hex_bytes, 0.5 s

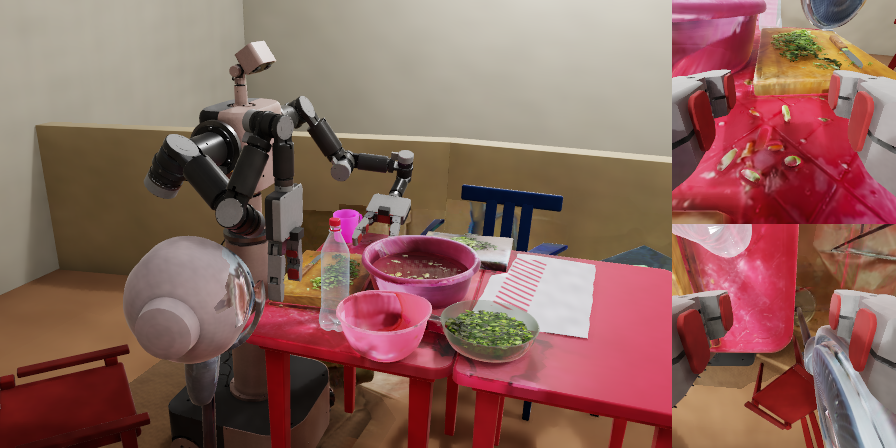R -129 701 1446, -1 100 0, -34 0 -94, 106. L 123 796 1980, -34 31 -89, -93 -2 35, 105. Camera 844, 0 34 94, 100 0 0

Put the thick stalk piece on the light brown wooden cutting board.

8008008008008008000007C181B84A81081688BC1A
